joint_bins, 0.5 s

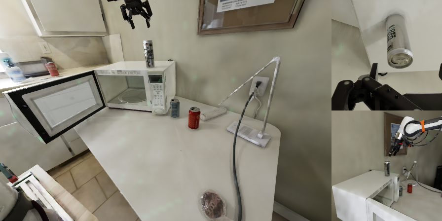R joints 5 7 5 -88 -1 124 0, 711 115 522, 45 8 -89, -16 99 0, 89. Camera 92 -363 456, 75 43 -50, 47 -88 -5

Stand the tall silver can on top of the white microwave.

done
